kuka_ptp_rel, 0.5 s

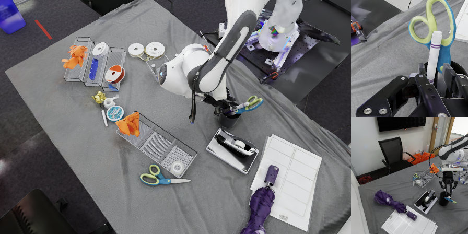R joints 13 39 -15 -100 37 89 28, 469 136 137, -62 51 -60, 69 71 -12, 30. Camera 955 340 950, -30 -34 -89, -75 66 0

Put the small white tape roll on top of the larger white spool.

PTP_REL {A1 0.47, A2 3.76, A3 0.35, A4 11.12, A5 -4.42, A6 1.53, A7 -3.90}
GRIP(29.7)
